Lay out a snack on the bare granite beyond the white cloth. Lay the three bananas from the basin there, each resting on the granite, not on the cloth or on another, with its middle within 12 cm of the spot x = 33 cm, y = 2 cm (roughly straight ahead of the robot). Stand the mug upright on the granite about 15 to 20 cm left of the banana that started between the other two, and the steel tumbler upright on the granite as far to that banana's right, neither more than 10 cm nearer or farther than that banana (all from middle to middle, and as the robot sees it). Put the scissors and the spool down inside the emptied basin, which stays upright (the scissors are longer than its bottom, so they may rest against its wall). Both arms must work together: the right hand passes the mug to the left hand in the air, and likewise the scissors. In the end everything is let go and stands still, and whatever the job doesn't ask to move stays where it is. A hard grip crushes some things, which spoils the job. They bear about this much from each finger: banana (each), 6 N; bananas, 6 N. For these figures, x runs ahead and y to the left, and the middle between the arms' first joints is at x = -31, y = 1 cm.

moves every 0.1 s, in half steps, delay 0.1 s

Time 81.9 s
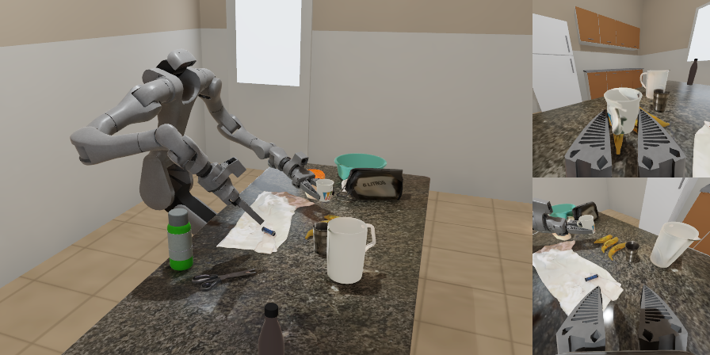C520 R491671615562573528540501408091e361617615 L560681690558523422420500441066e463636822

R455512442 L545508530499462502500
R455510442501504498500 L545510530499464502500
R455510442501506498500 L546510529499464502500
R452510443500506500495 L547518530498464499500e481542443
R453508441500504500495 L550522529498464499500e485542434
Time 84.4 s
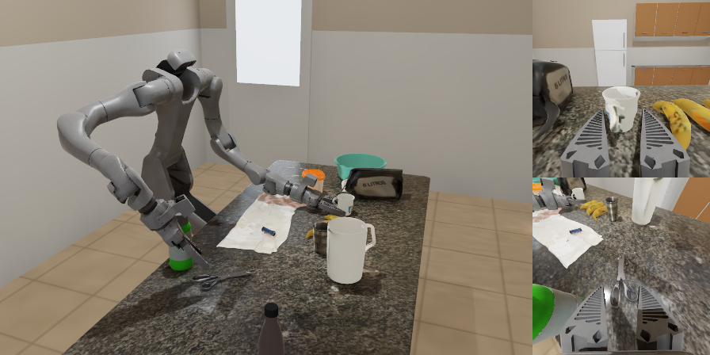C520 R451690575554580524539502408077e348606619 L584703705590524463462499407082e458652798

hold
R502498497
R501498496
R501498496
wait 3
L476490510
L449482521
L435486528
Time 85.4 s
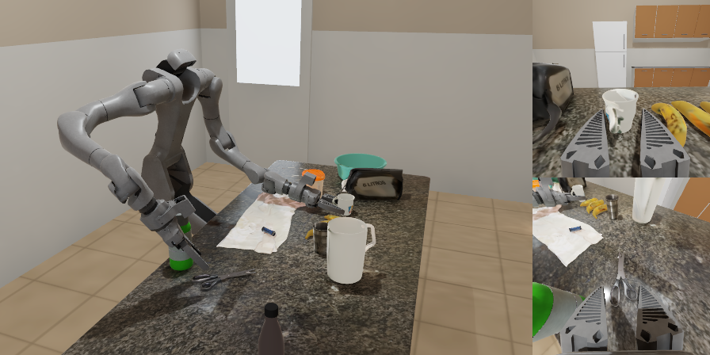C520 R451690575554581524539501408077e349605618 L581701705590523463462499407082e456652799

L434490530
L433490527
L431490526
L430492510505504506500
L430494496507508507500
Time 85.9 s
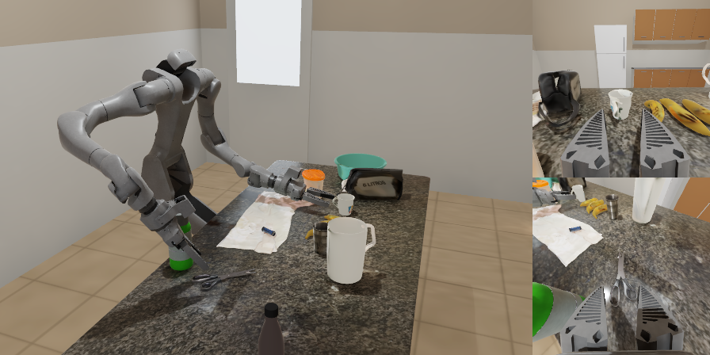C520 R451690575554581524539501408077e349605618 L566696710590523463462499407082e445650810

L433496481508510510496e465490522
L435502470509512511500e471494514
L437502462509512511495
L438500460508512513500
L439498461510512514495
